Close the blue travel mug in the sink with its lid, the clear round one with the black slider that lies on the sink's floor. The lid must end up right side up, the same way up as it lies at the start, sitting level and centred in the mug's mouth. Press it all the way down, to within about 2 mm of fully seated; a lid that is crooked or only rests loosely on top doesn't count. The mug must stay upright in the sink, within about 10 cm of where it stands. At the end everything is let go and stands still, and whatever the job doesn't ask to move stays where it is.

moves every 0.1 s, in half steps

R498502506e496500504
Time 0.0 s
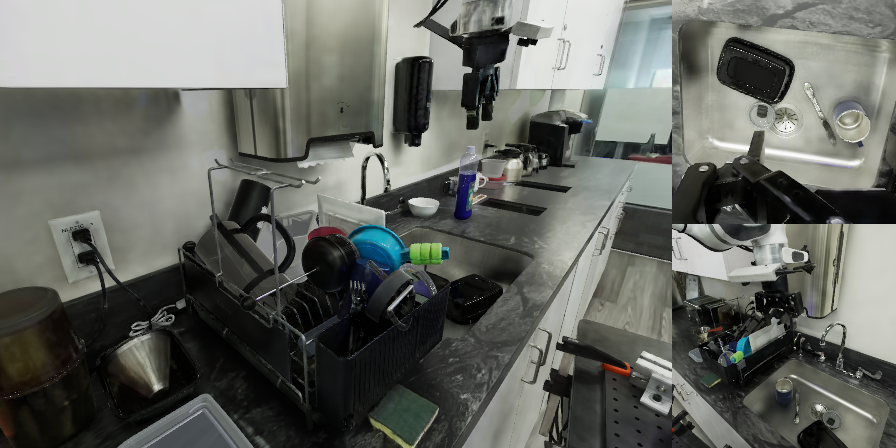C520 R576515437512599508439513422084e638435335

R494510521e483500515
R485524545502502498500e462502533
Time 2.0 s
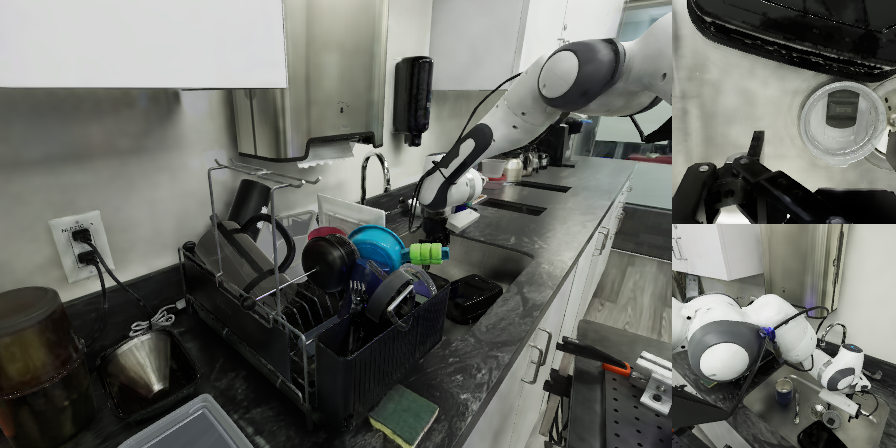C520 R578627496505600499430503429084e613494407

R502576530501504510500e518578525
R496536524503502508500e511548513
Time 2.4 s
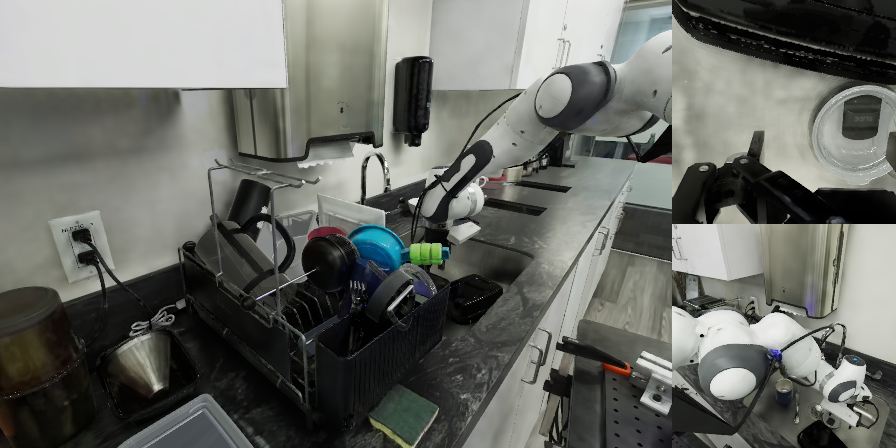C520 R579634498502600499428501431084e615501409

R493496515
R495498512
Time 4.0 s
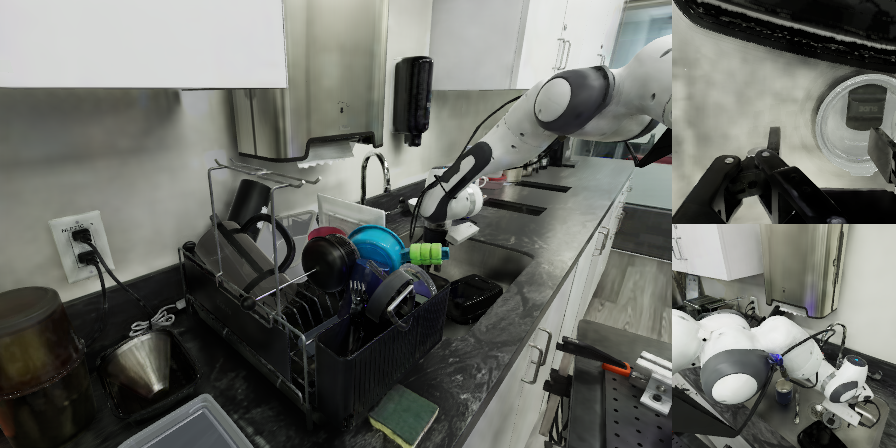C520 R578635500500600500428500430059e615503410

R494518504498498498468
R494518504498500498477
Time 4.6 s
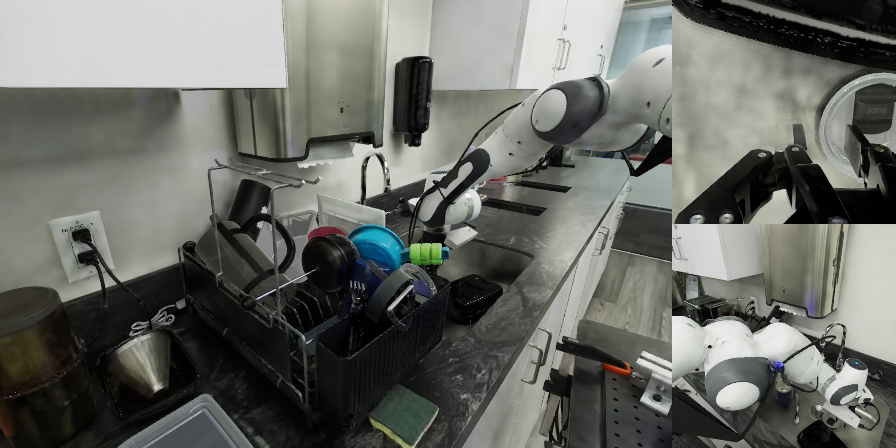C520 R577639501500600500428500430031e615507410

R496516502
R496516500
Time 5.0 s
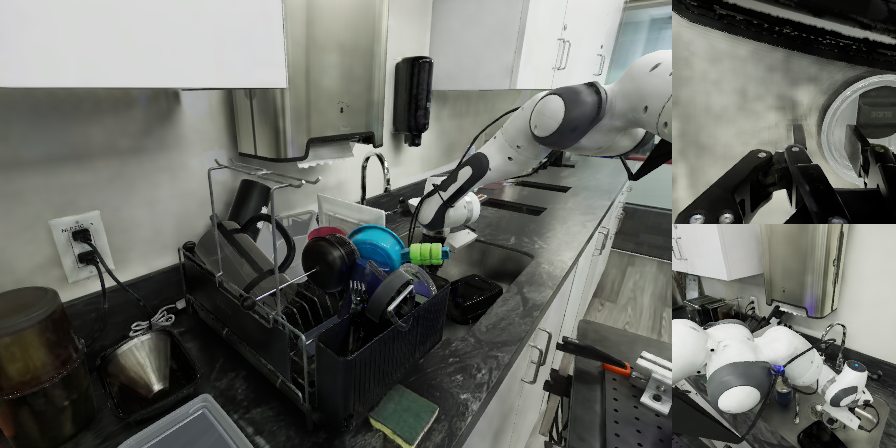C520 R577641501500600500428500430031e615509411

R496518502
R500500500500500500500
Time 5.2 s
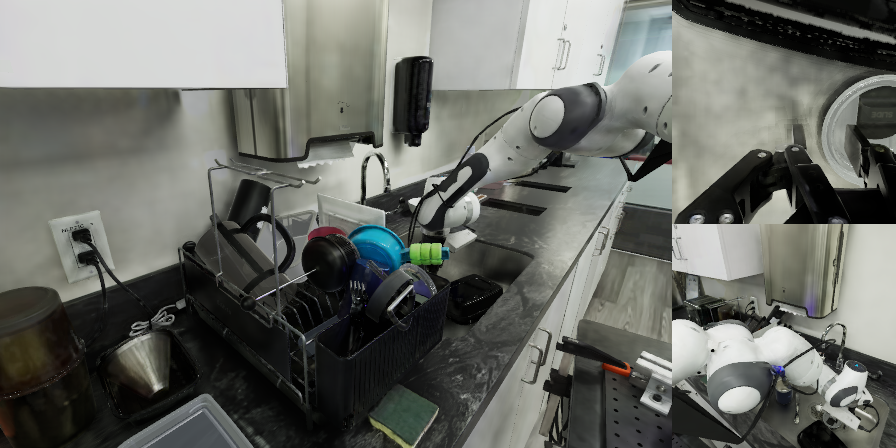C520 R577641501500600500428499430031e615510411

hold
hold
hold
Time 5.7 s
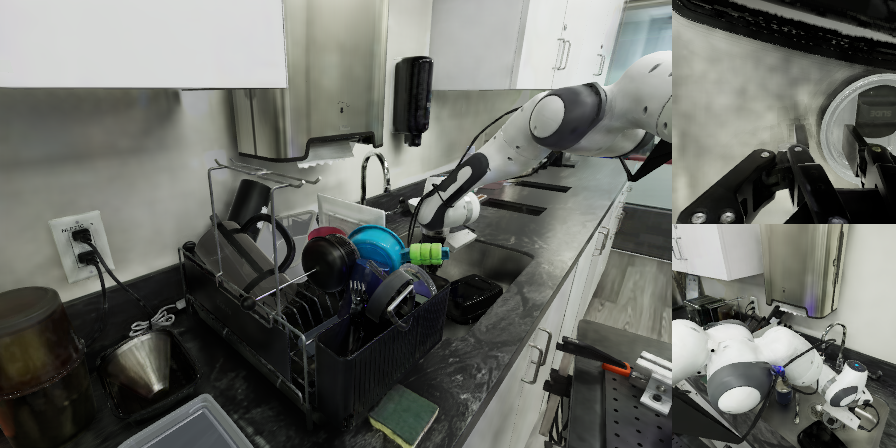C520 R577641501499600500428499430023e615510411

R502500500500500500473
R506502500500500500481
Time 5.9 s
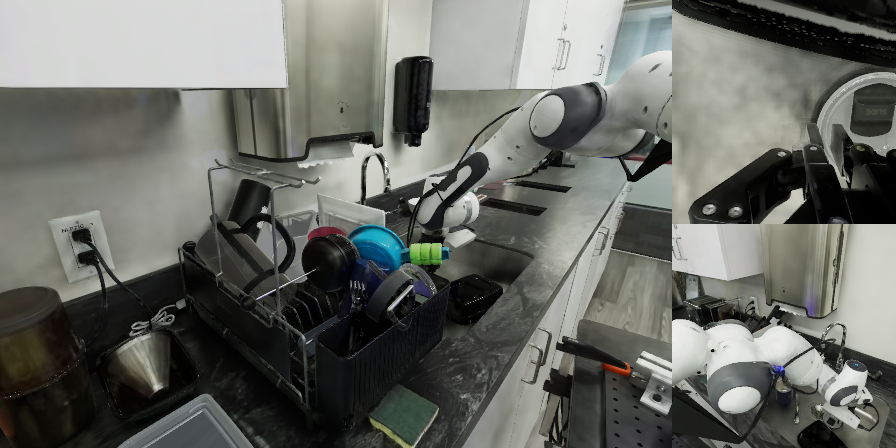C520 R576641501499600500429499430010e615510411

R508502499500500498490
R506502500500500498490
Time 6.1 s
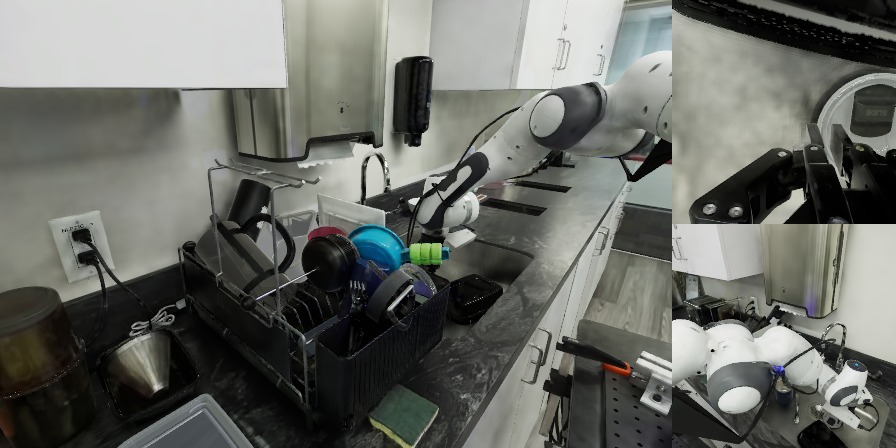C520 R576641501499600500429499430010e615510411

R506502500500500498491
R506502500
R506502500
R506502500
R506502500
R506502500
R506490500
R506480500
R506450500
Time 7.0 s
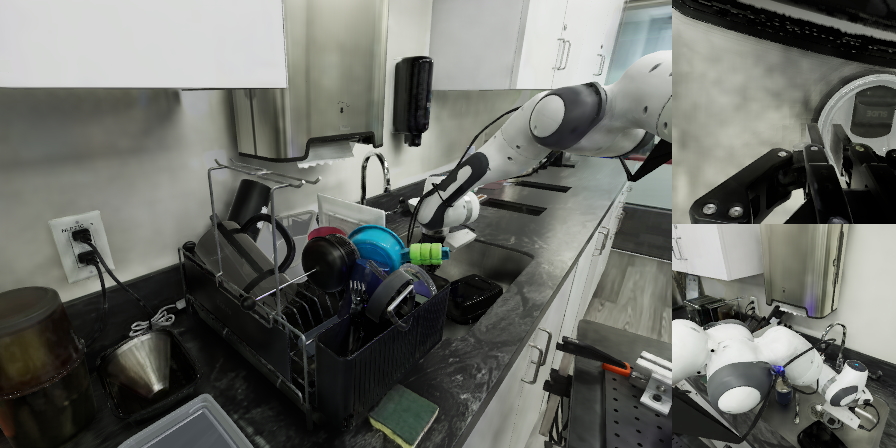C520 R577641501499600500428499430009e615509411

R504422498
R497380488
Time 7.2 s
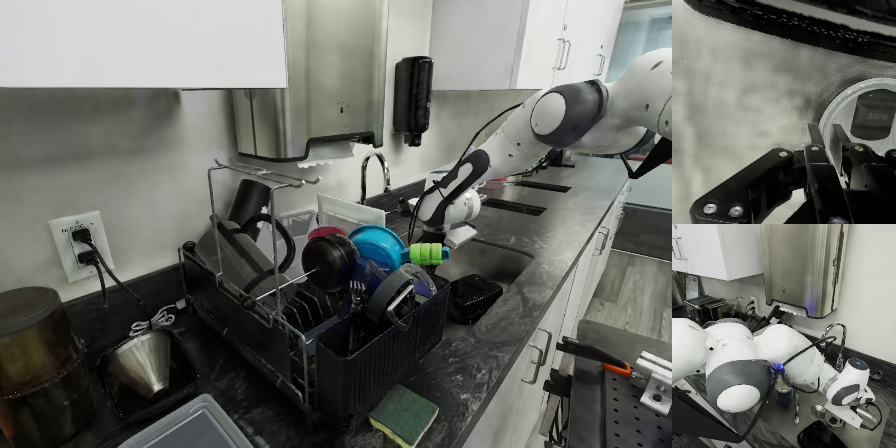C520 R578639503500600501428500430009e615508411

R492350473
R482336445
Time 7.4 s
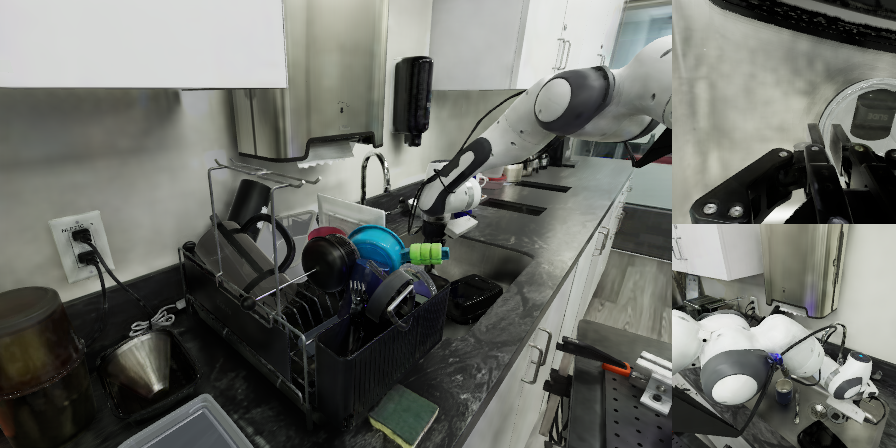C520 R577628505500600502429502430009e615501409

R483372439494500500491
R476378420494502500491
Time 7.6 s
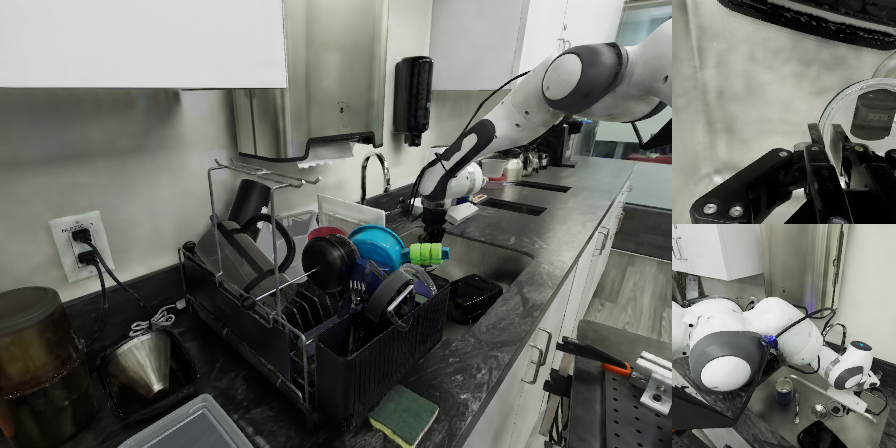C520 R576619503500600503430502429009e616493407

R464396390492504501491
R452400367494504500491
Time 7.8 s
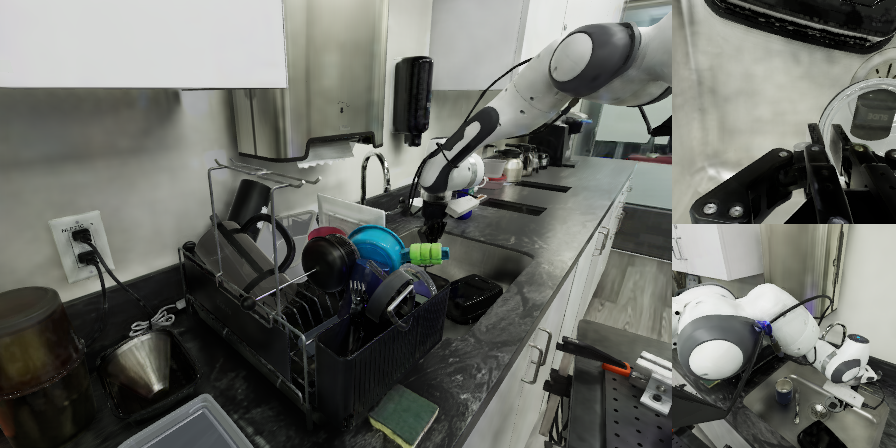C520 R574613498500600501429501429009e616486405

R459422385494504500491
R460436389
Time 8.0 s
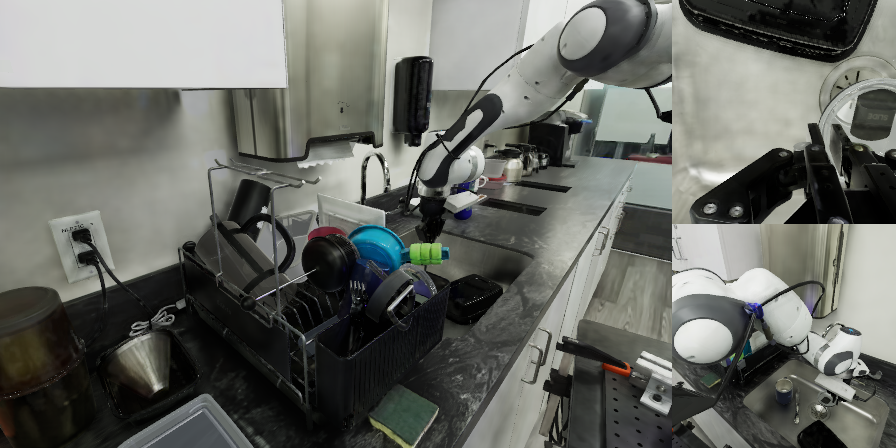C520 R571608491501600500430500429009e615479402

R460450393
R456456389
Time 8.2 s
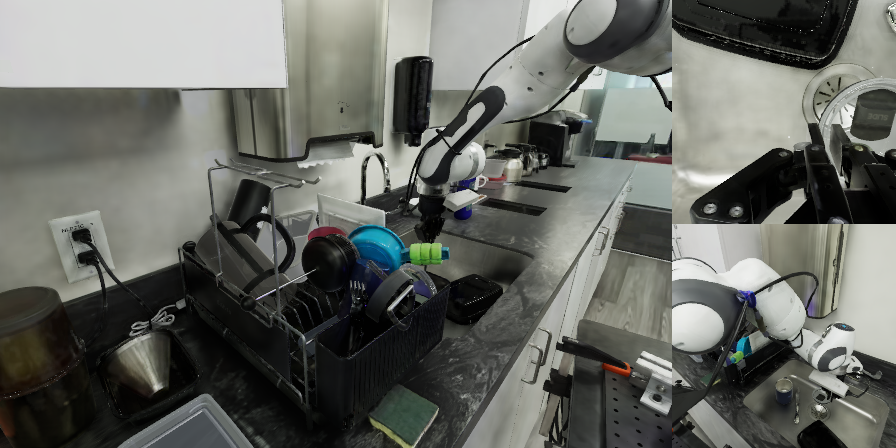C520 R569606486501600499430500429009e615475399

R463464410
R461466409
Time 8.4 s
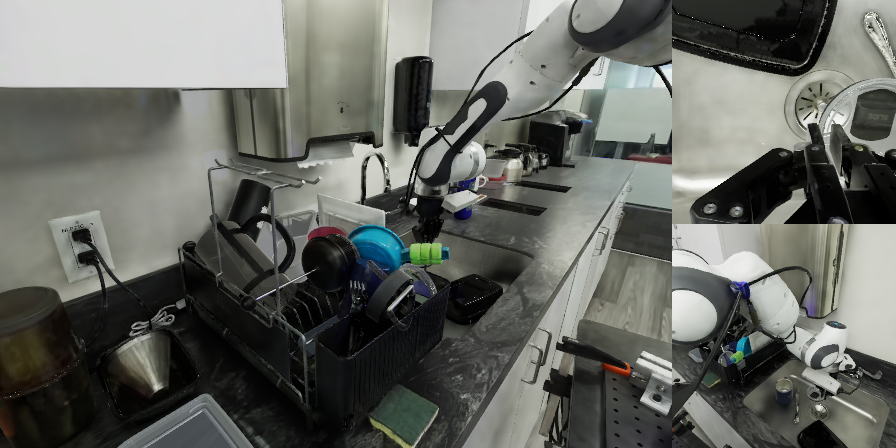C520 R566605480501600499430500429009e614472397

R459466407
R452468397
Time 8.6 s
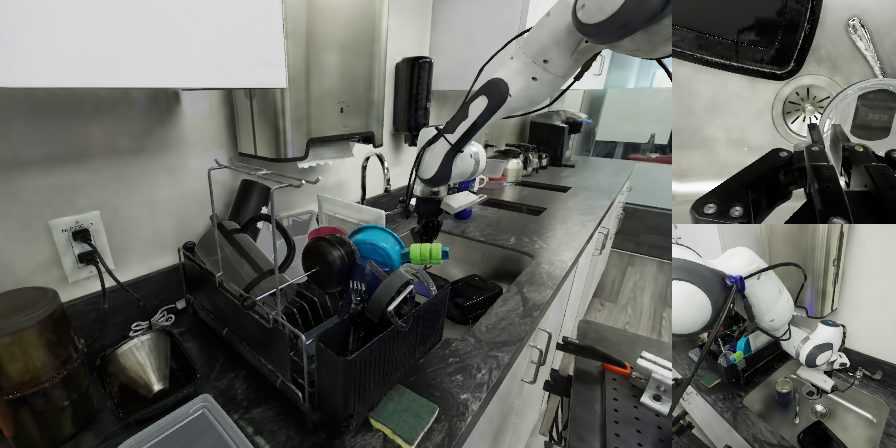C520 R564605475501600499429500429009e613469395

R460470417
R458472415
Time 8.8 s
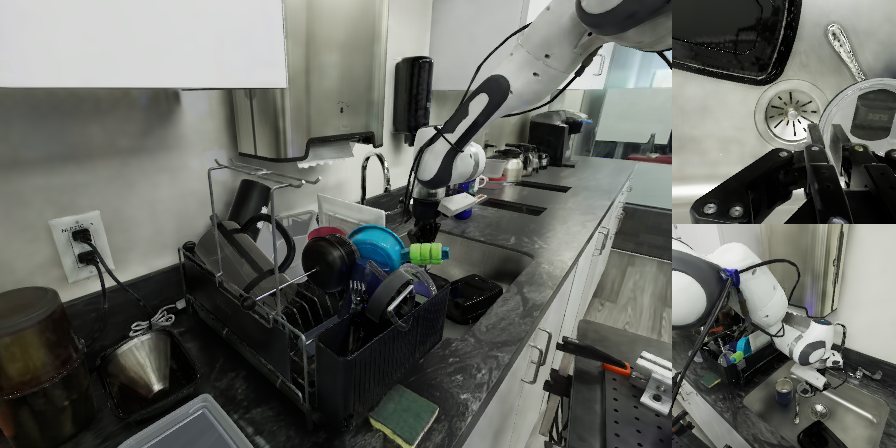C520 R561604470501600499429499429009e612467393

R455474411
R449476402
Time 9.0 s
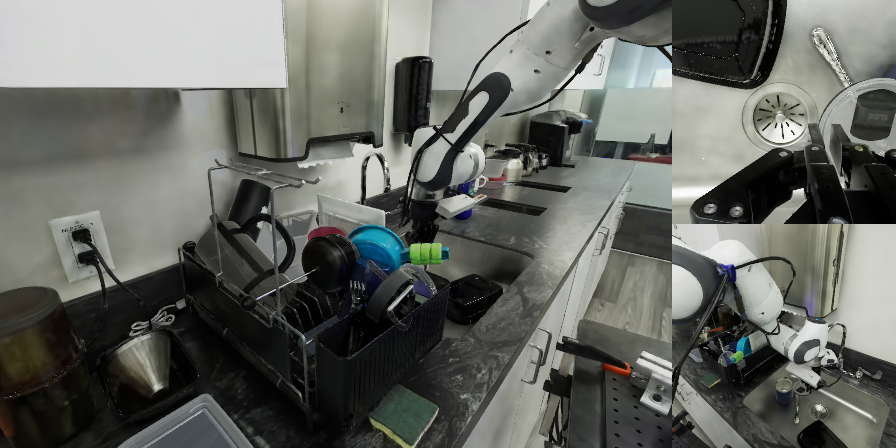C520 R559604466501600499429499429009e611466392

R458476421
R454480421
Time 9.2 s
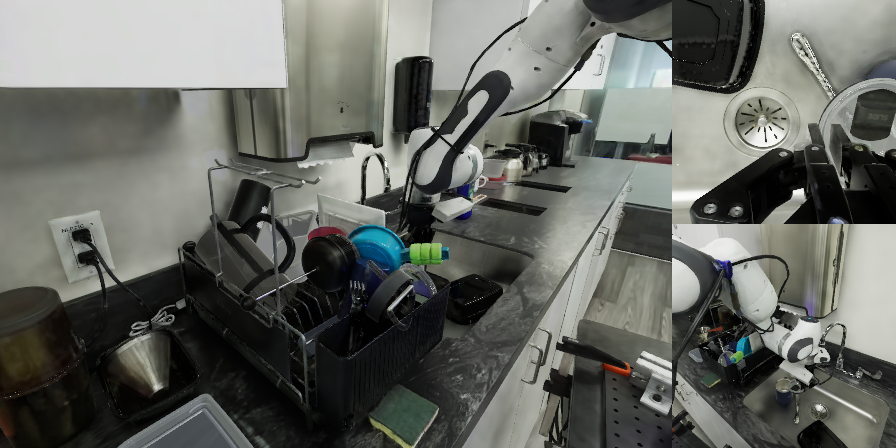C520 R555604460500600498429499429009e610464389

R452484421
R448486420
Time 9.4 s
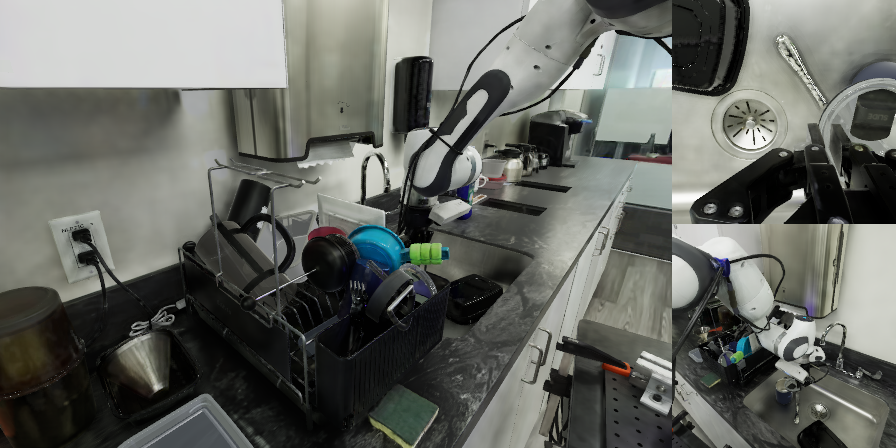C520 R552605455500600498429499430009e608463388

R455486429
R457488441
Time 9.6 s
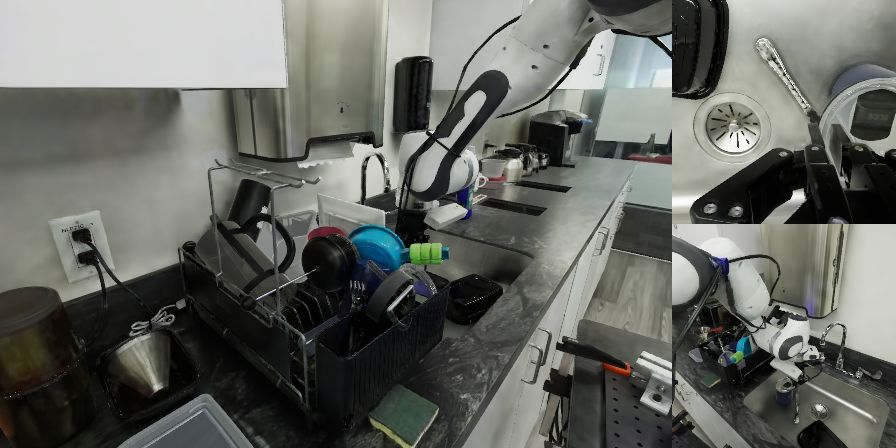C520 R548605451500600498429499430009e607463387

R463490455504502500492
R465492462
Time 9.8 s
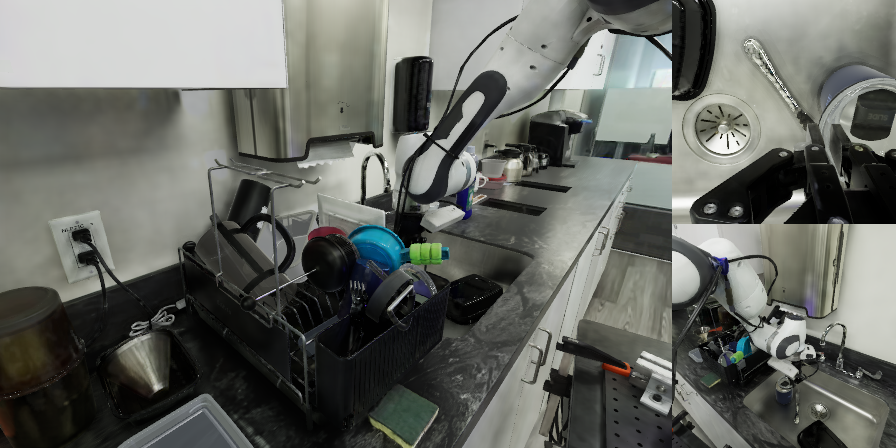C520 R546606448500600498429499430009e605463386

R468494468
R472494474
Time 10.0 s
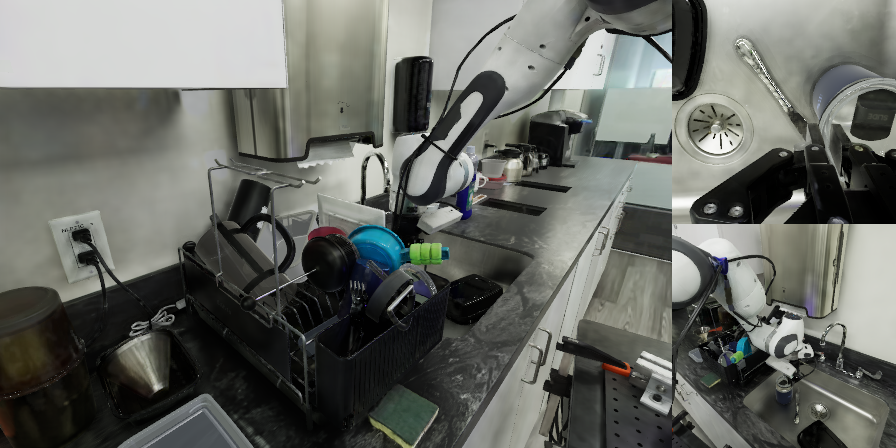C520 R544606447500600498429499430009e605463386

R475498482
R477502490
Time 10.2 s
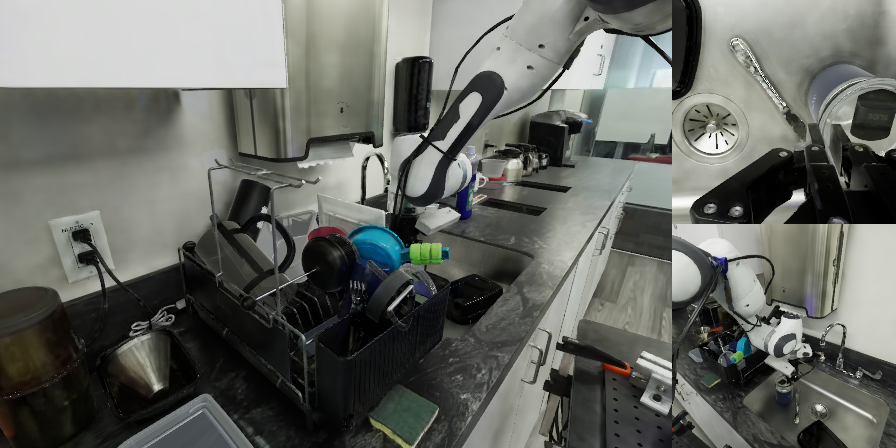C520 R543606446500600498429499430009e604463385

R477504494
R476504498
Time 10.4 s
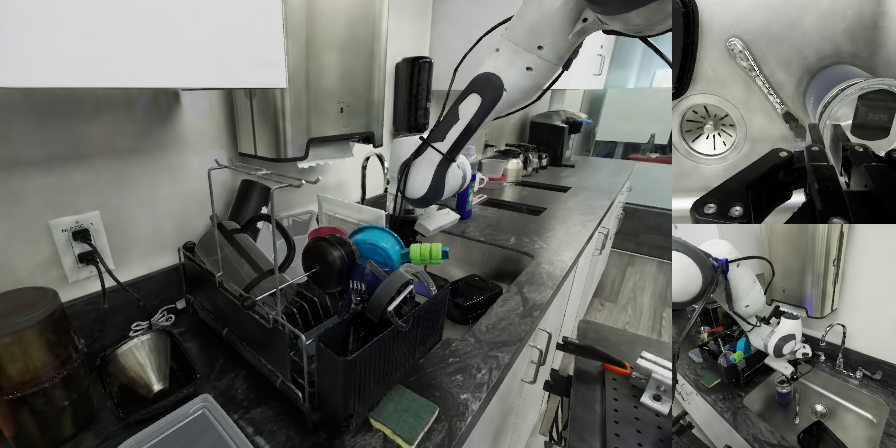C520 R542607445500600498429499430009e604463386

R476504502
R476502504
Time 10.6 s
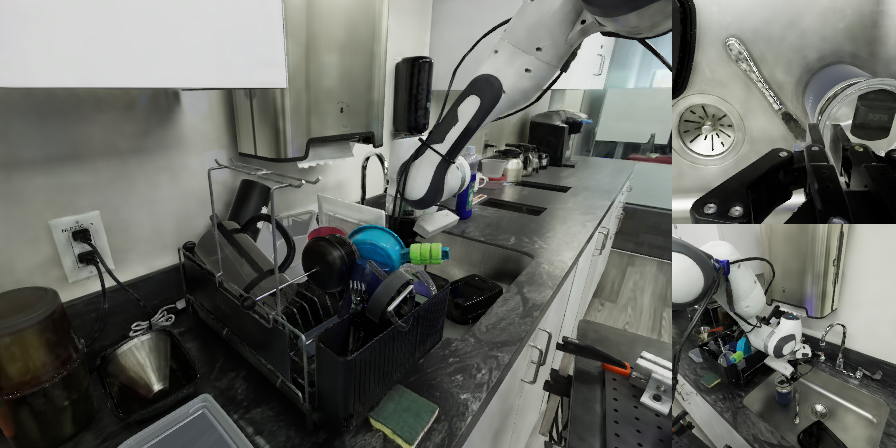C520 R542608445500600498429499430009e603464386

R478498504
R480496503
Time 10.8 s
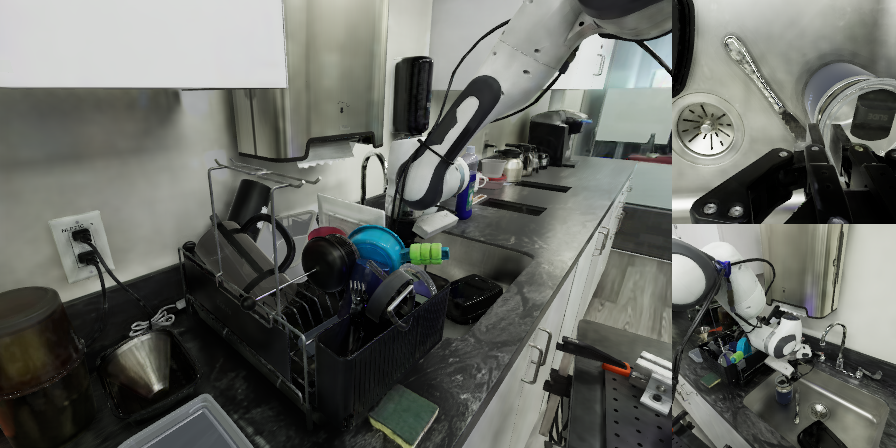C520 R541608446500600498429498430009e603464386

R482496501
R482494501
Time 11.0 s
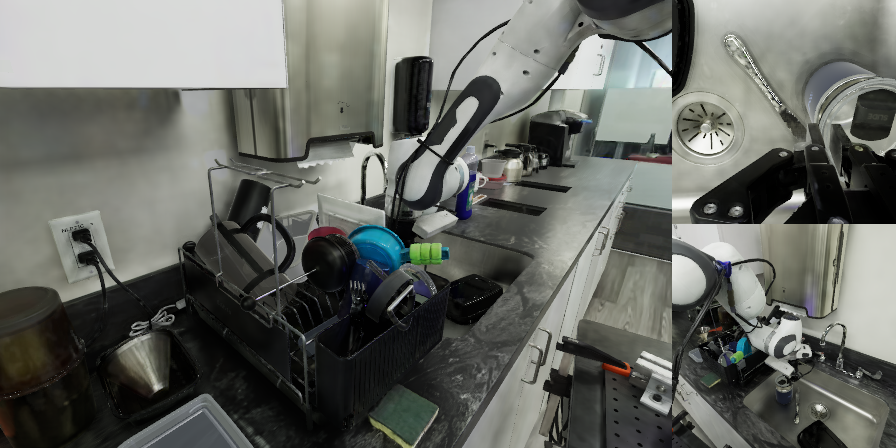C520 R541608446500600498429499430009e603464386

R484494499
R486494499
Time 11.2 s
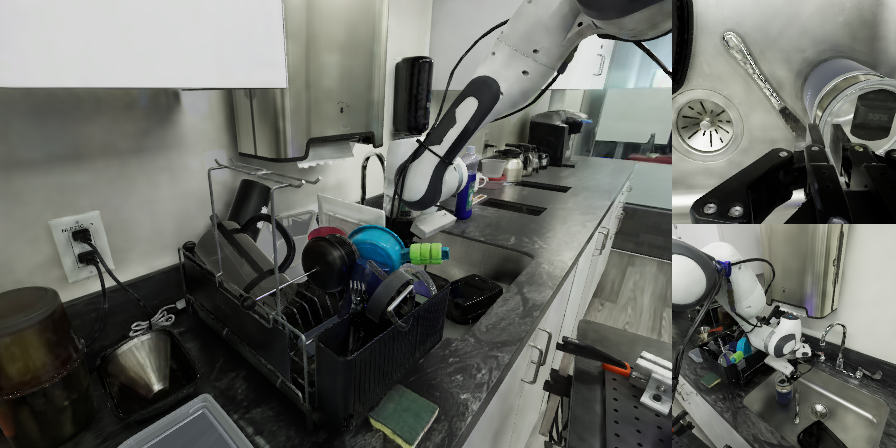C520 R540608446500600499429499430009e602464386

R492496499
R498498500
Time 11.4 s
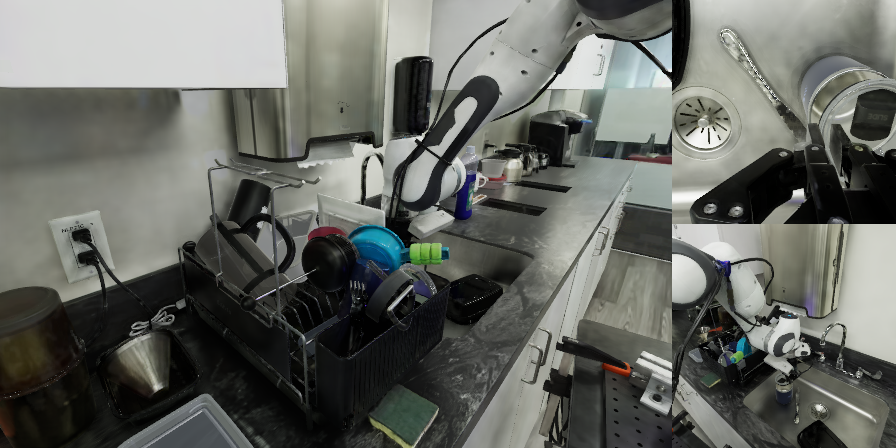C520 R539607446500600500428500430009e602464386

hold
hold
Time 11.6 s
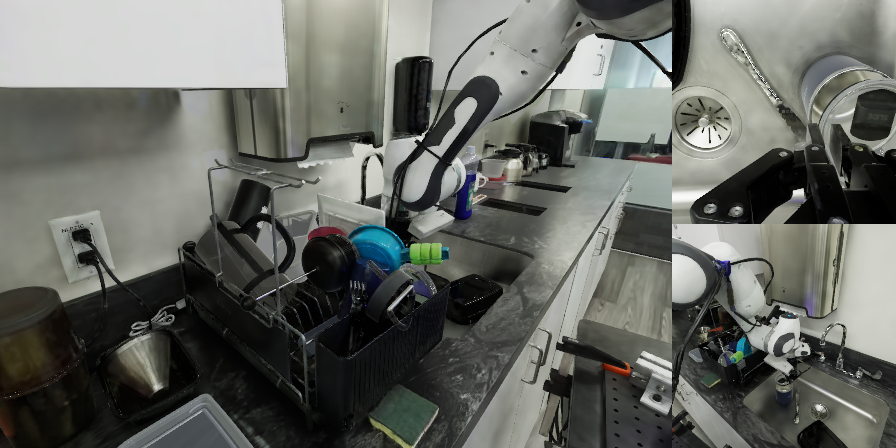C520 R539607446500600500428500430009e602464386

hold
hold
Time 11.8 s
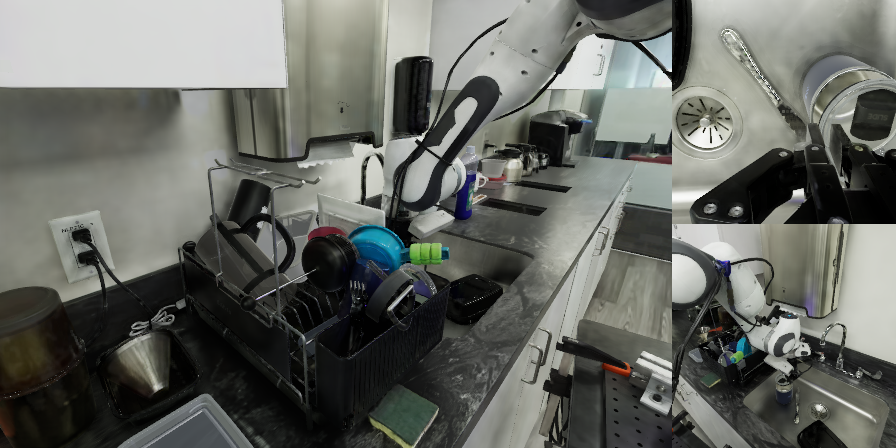C520 R539608446500600500428500430009e602464386

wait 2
R500504498
R500510498
R500514498
R500520498
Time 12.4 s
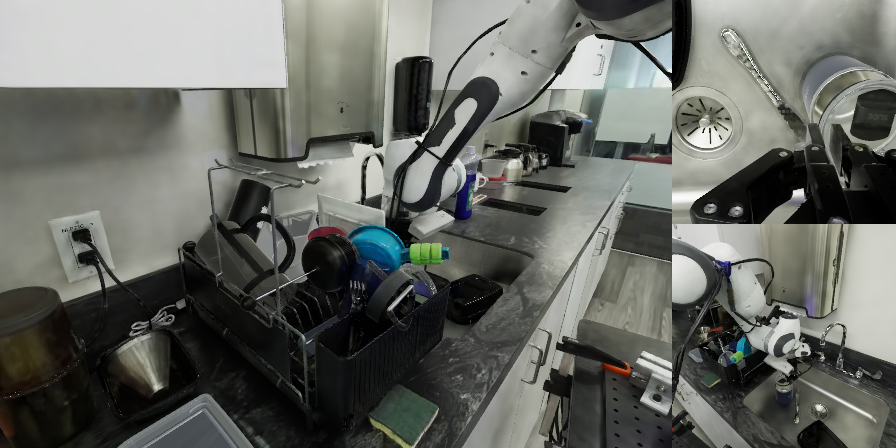C520 R539608446500600500428500430009e602465386

R500524498
R500522498
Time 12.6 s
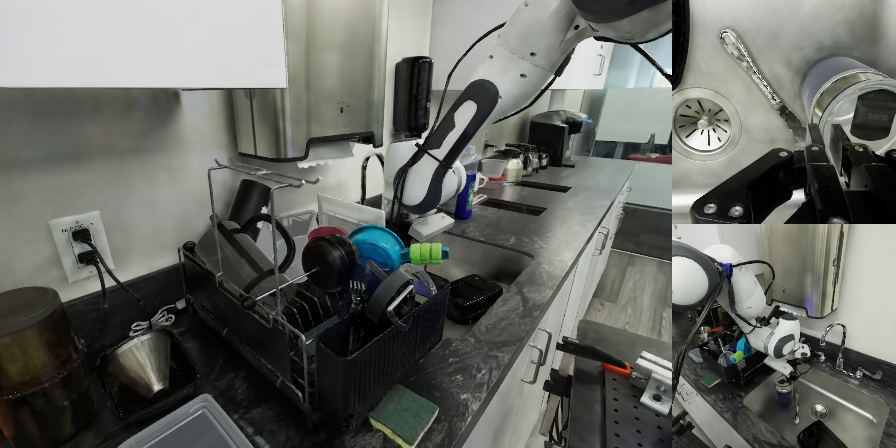C520 R539609446500600500429500430009e602465386

R498522500
R498522500
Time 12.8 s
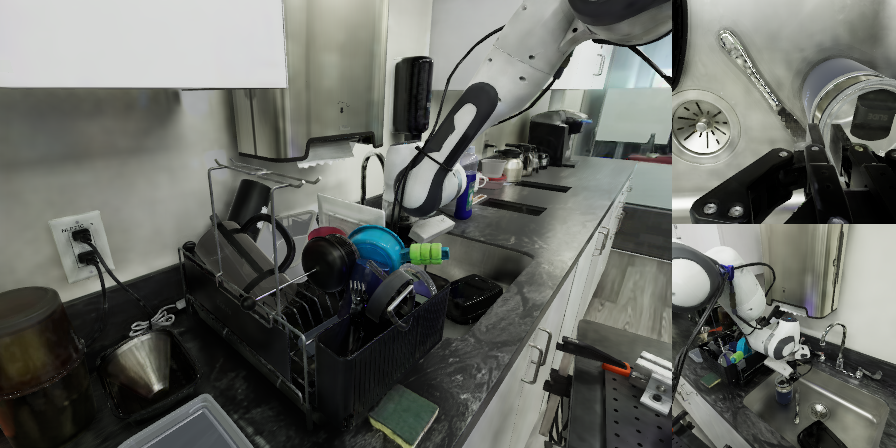C520 R540611445500600500429500430009e601466387

R498518502
R496516502
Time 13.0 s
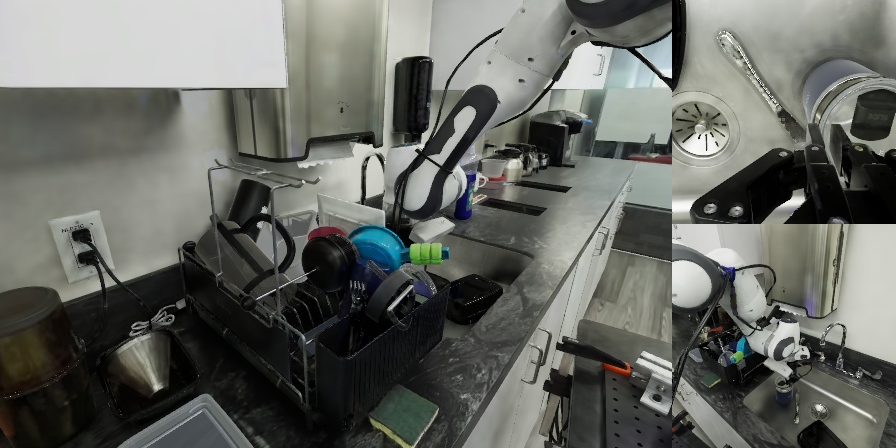C520 R540612445500600500429500430009e601467387

R496512502
R496510502
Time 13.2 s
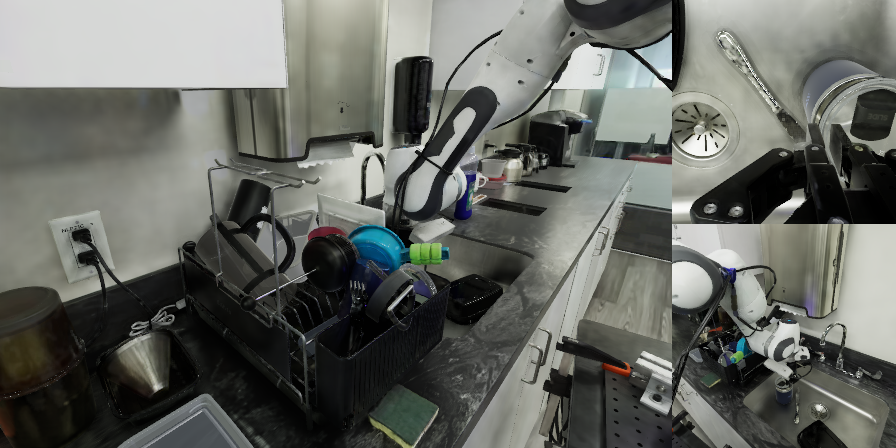C520 R540612445500600500429500430009e601467387

R496508502
R496506504
